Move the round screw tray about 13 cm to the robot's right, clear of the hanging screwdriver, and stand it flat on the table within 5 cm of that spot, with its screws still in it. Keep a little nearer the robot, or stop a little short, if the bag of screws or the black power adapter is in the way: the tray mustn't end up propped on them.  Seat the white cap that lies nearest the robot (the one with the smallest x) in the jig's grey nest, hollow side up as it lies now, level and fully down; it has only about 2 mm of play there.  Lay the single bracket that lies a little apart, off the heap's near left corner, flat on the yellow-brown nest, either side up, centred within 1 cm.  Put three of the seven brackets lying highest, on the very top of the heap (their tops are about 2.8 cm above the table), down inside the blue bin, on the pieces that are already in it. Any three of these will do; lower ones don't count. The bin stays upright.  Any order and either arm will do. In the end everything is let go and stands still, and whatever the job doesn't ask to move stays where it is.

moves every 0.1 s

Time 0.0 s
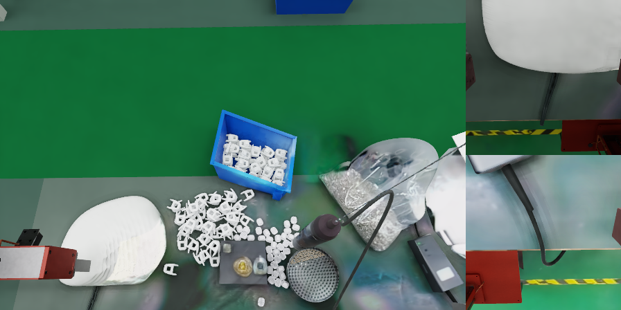C568 R617669234500600502600501497094e645640200 L416653256503600502600497500094e396629218

R495499505499502500500
R489498509499505501500 L500498501
R476495521498510501500 L500498501
R466493530497514501500e474486532 L499498501
R458491535496517502500e468482534 L499498501
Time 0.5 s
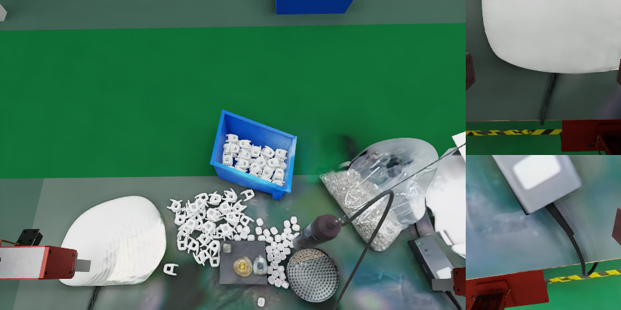C568 R606667245498600498597502478094e635637209 L416653256503600502600497500094e396629218

R455490538495519502500
R449490532496521502500
R445489524496522502500
R441488513495521503500
R438487506495521503500
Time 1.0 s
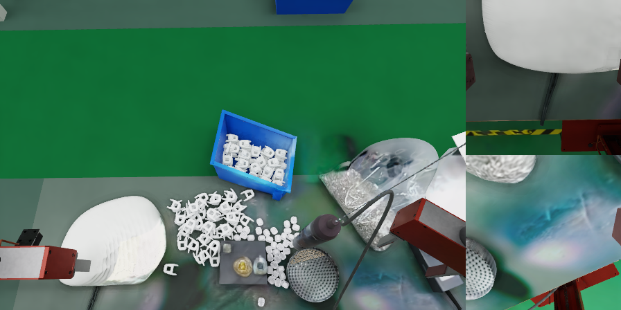C568 R578662258491599491580502440094e612629221 L416653256503600502600497500094e396629218

R443488498496519502500
R448489491497516502500
R464492491497510501500
R477495494498505501500
R489497497
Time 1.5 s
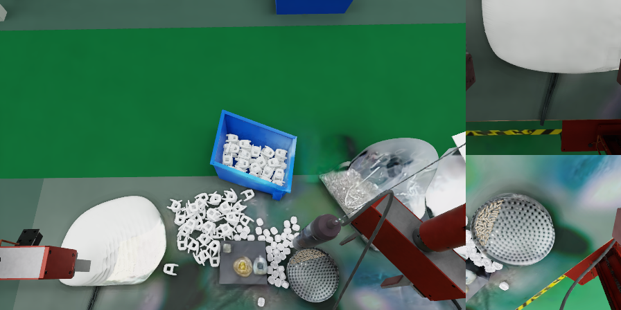C568 R559658256487598489564500423094e597625222 L416653256503600502600497500094e396629218

R497499499
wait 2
R499499499
R499499499
hold
R496505495499500500460
R494510491499501501460
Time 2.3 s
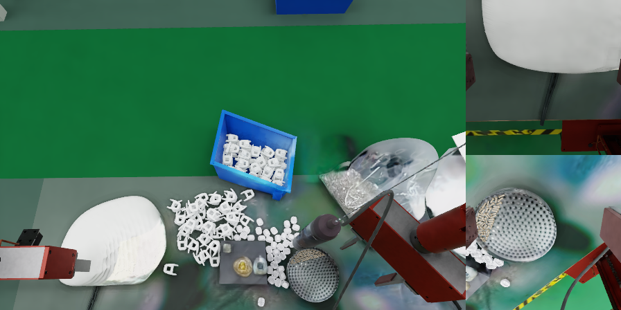C568 R558659255486598488564500423069e596626221 L416653256503600502600497500094e396629218

R491516486498501503460
R489521482497500503464
R488522481497500503477
R488522481497501503492
R489522482498501503500
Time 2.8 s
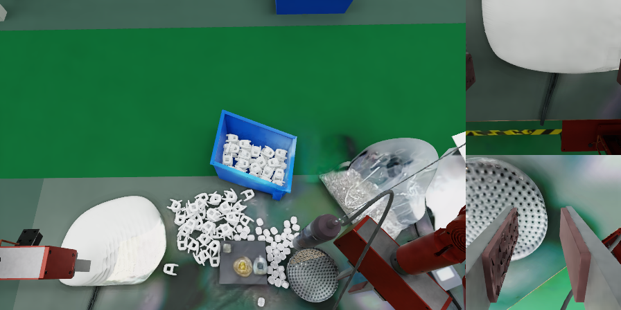C568 R552670246481597484562499422025e595636214 L416653256503600502600497500094e396629218

R489522484498501503500
R492521490
R494520494
R496515496
R498510497e506504498
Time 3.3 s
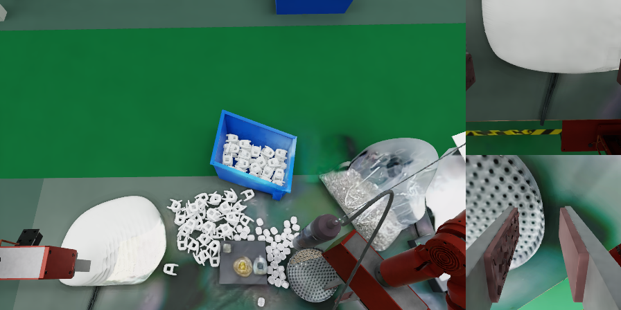C568 R548679242478596483562500421025e594642208 L416653256503600502600497500094e396629218

R499505498500499500475e506501500
R500502500500500500475
R500500500500500500491
hold
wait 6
R500496500
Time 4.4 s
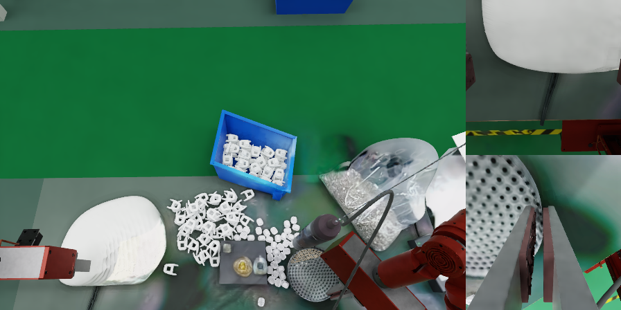C568 R548680242478596483562500422004e596642208 L416653256503600502600497500094e396629218

R501491500
R511491501500495500497
R520493501500489500497
R530496502500485500497
R536499503500482500497
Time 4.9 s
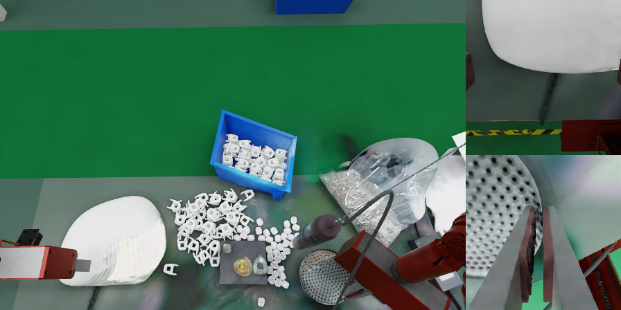C568 R558677242482596480576501435004e602640211 L416653256503600502600497500094e396629218

R538500504500482500497
R538500504500482500497
R539500505500480499497
R538500505500480499497
R533500504500483500497
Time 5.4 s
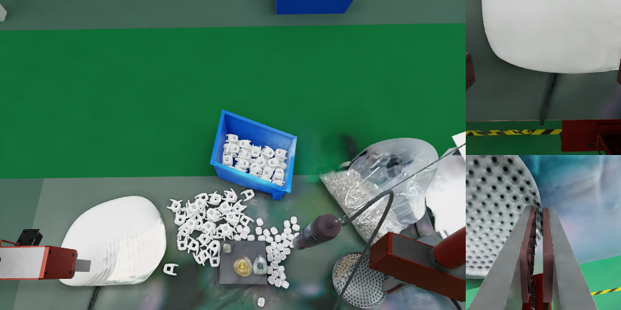C568 R578677244491596475594500466004e615637215 L416653256503600502600497500094e396629218

R529500504500485500497
R520503503500490500497
R511507502500495500497
R505508500
R501508500
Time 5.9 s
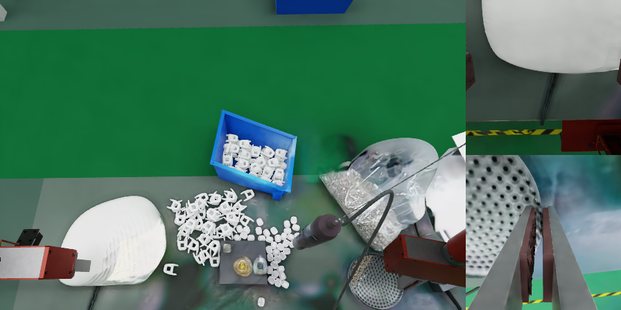C568 R586679245494596474598500479004e621635216 L416653256503600502600497500094e396629218

R500505500
hold
hold
hold
R500500500500500500514 L507500499500504500460
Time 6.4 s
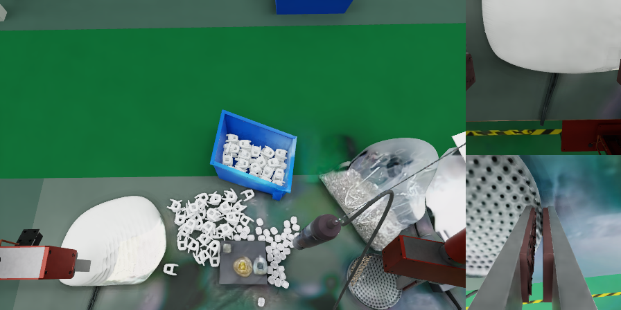C568 R586680245494596474598500480007e621636215 L416653256503600502600497499086e396629218

R500500500500500500510 L514500497500508500460
R500495502 L530500494500516500460
R501489503 L543500492501524500474e505494507
R503481506500500500540 L552500491501529500487e506490510
R504475509500500500540 L557501489500532500495
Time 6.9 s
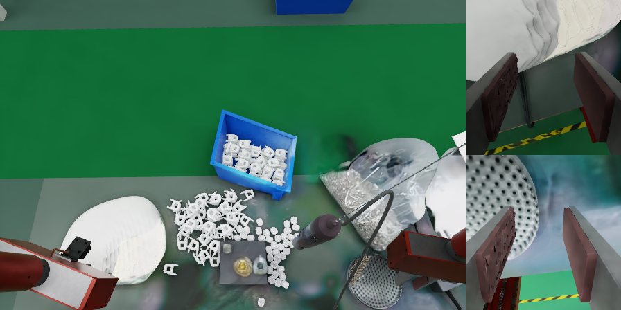C568 R587675247495596473598499480039e621633218 L437654252504600502591497459035e401626222

R508471513500500500530 L561501489501533499500
R512469516501500500510 L560501489501533500500
R509477512 L559504488501533500500e525486513
R506486507 L559506489501533499500e526487510
R503494503 L557510489501533500500
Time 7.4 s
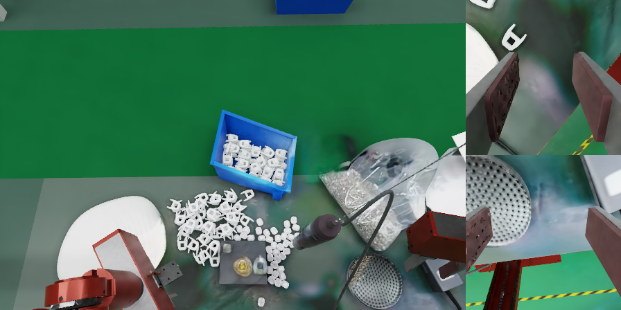C568 R591663252494596474598500480059e622625223 L469656246506600500549497413034e417622227

L559512489501533500500
L558515489501532500500
L557516489501532500500
L556517489500532500500
L555517490500531500500e545497491
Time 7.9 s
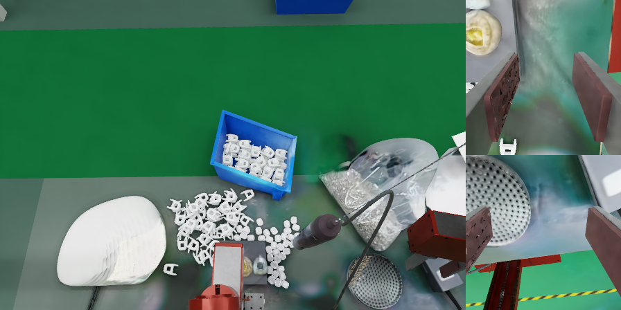C568 R591663252494596474598500480059e622624224 L497664240506600498494498400034e435618228

L544521492501524500500e537505487
L533524493501518499500
L516522496500509500500
L505517498
L501509500e503512492
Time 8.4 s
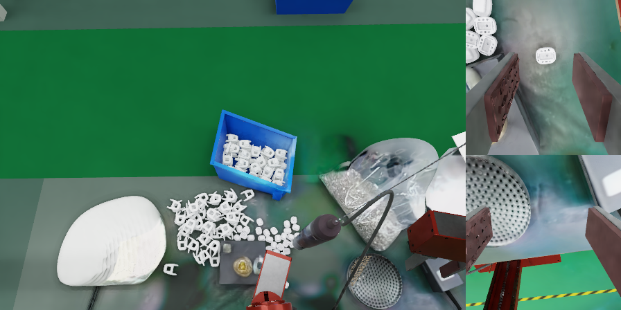C568 R591663252494596474598500480059e622624224 L511675238505600498467500406034e446620224

Re495501500 L500502500e504509493
Re495501500
hold
hold
hold
hold
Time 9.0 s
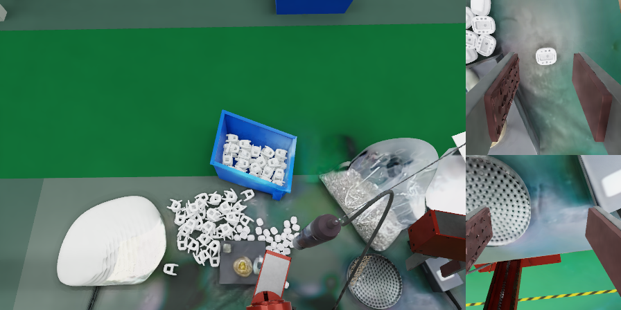C568 R591662253494596474598501480059e621624224 L511675238505600498467500406034e447622222

L501505500500500500491
L501511500500500500491
L501514500
L501516499e503515489
L500513499e504516487
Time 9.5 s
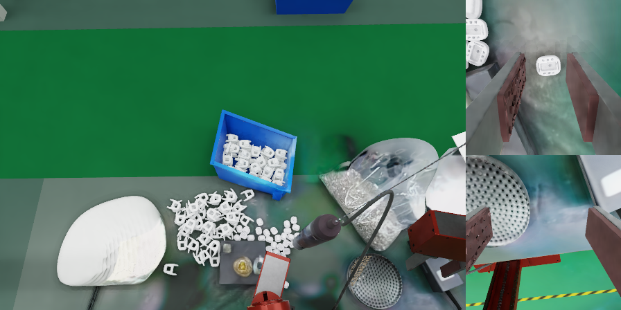C568 R591663253495596474598500480059e621625224 L511682238505600498467500406026e448626219

L500509500
L500505500500499500485
L500501500500499500485
L500500500500500500494
hold
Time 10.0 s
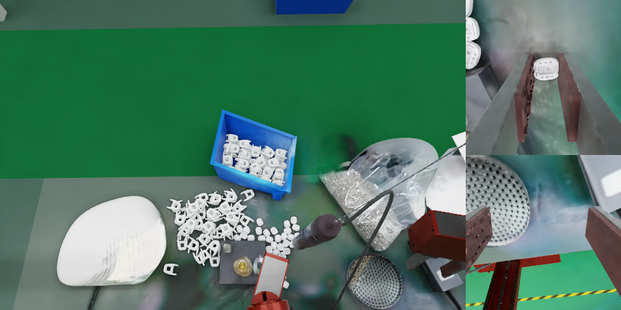C568 R591663253495596474598500480059e621625224 L511683238505600498467500406015e448628218

hold
hold
L500500500500500500507
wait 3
L500494500
L500488500
L500476504500497500500
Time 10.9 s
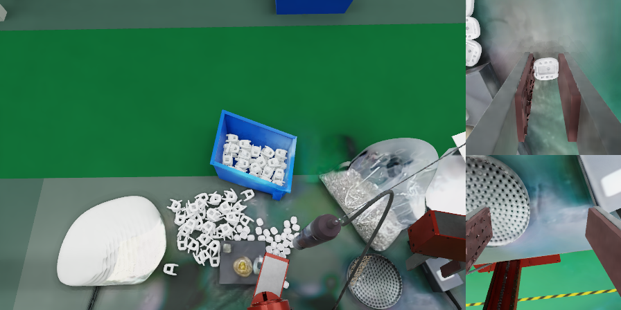C568 R591663253494596474598500480059e621625224 L511680238504600497469499405015e449626219

L500465507500494500500
L500467524500490499500
L500472540500488499500
L500486538501490500500
L499500531501492501500
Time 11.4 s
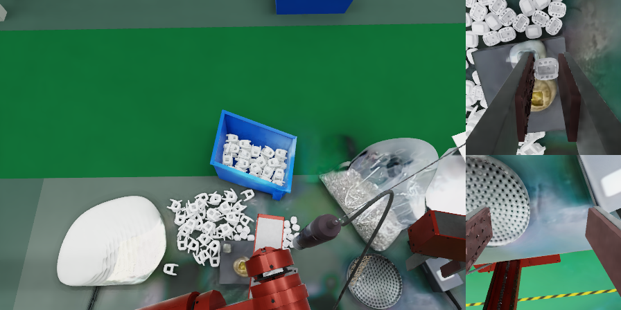C568 R591663253495596474598500480059e621625224 L512667253506600499485500401015e450613226

L499508517500496500500
L500511505
L500507501
hold
hold
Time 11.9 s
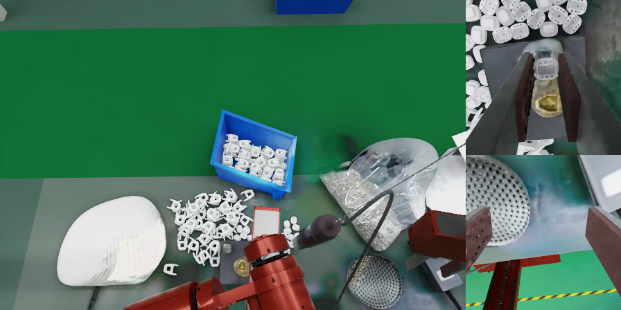C568 R591663253495596474598500480059e621625224 L512670256506600499488499401015e450611226

hold
L500506501
L500511502
L500512501
L500512500
L500507500
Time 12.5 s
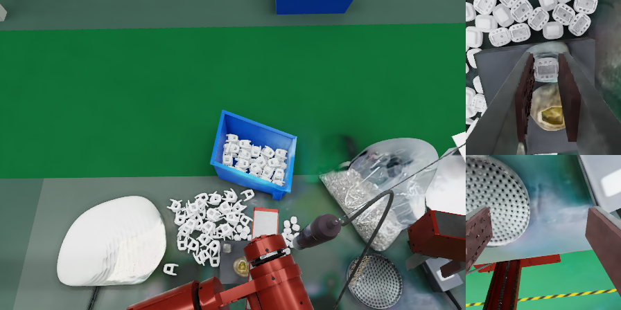C568 R591663253495596474598500480059e621625224 L512675256506600499488500401015e450613226

L500502500
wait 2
L500502500
L500502500
L500501500
L500502500
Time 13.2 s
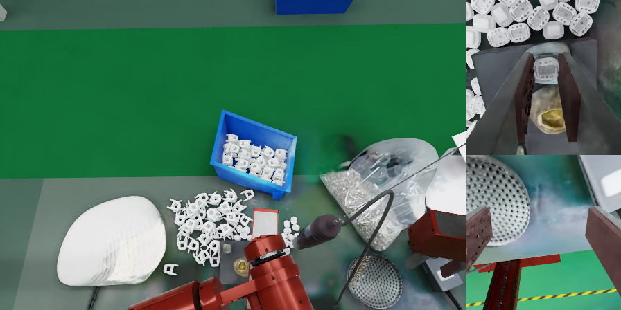C568 R591663253495596474598500480059e621625224 L512676256506600499488500401015e450614225

L500503500
L500502500e503505496
L500502500e503505496
L500503500
L500502499
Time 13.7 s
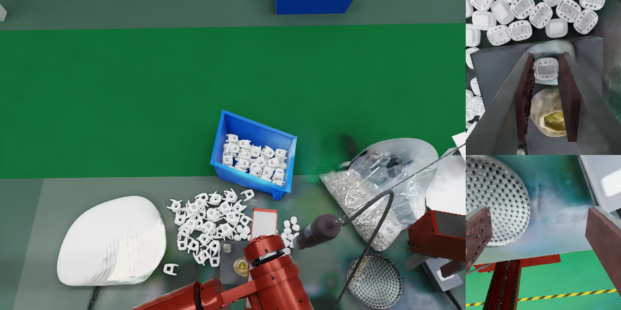C568 R591663253495596474598500480059e621625224 L511677257506600499488500401015e450615225

L500500500
L500500500
hold
hold
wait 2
L500500500500500500514
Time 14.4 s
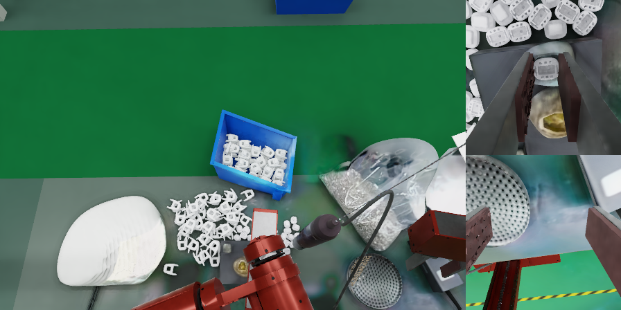C568 R591663253495596474598500480059e621625224 L511677257506600499488500401019e450615225

L500500500500500500507
L500493500
L500487500
L490478500500502501511
L480472500501503501511
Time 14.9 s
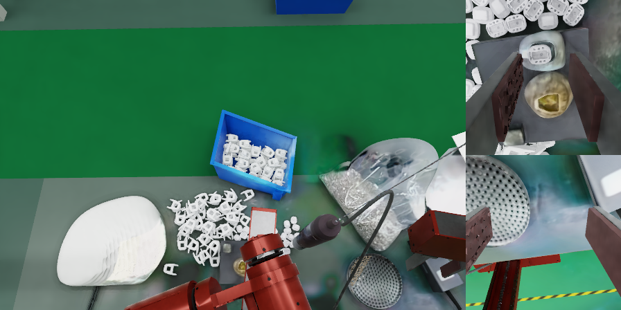C568 R591663253495596474598500480059e621625224 L509671256505600498486499401031e447614226

L462483500501504501500
L446496499500504502500
L441499500500504502500
L439501499500505502500
L442502499501504502500
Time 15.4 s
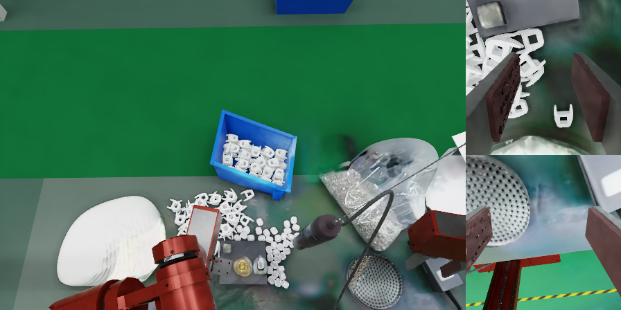C568 R591663253495596474598500480059e621625224 L480668256502600500478500403033e426620228

L443503498501504502500e460517492
L456514499500503502500e471520488
L470524499
L484522500
L493517500
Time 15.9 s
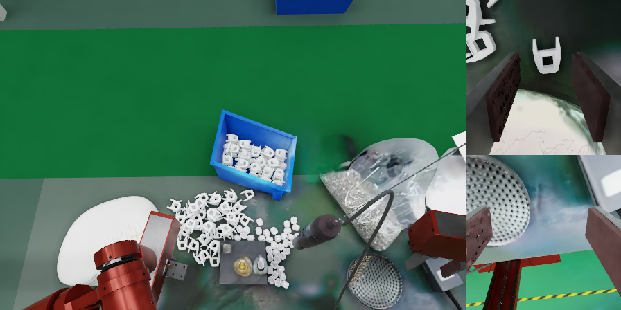C568 R591663253495596474598500480059e621625224 L462676256500600500474500403033e412627224

L498508499
Le504505497
Le504504497
hold
hold
